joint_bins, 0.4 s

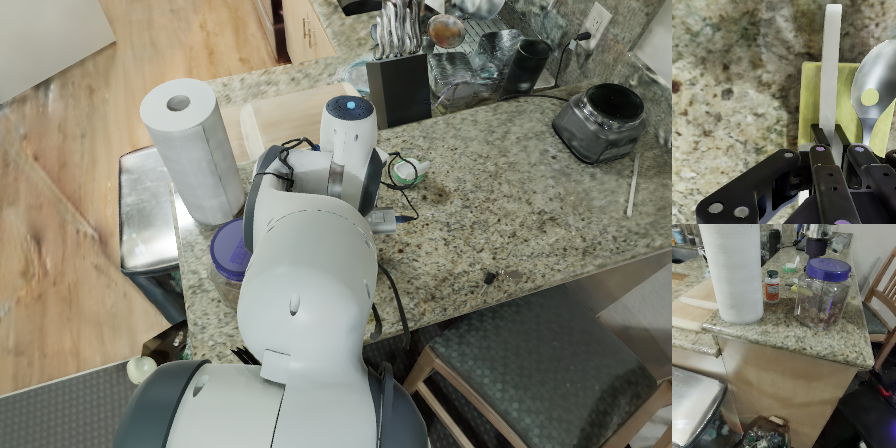R joints 12 12 10 -114 -2 125 -13, 550 219 29, -1 -1 -100, -57 82 0, 9. Camera 134 -2 804, 46 27 -84, 51 -86 0

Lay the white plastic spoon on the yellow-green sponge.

128 127 128 127 127 129 129 0
